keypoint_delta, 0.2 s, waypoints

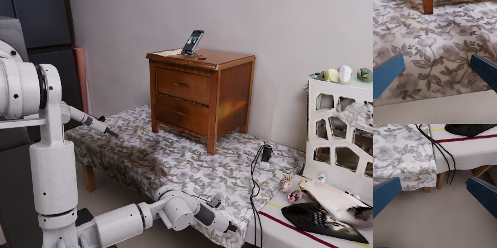R 123 685 744, 56 69 46, 65 -2 -76, 94. L -415 664 1400, 56 66 50, 67 0 -74, 94. Base. Head 0 41. Camera 778, 0 40 92, 100 0 0

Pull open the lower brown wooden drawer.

L500500500 B509495495
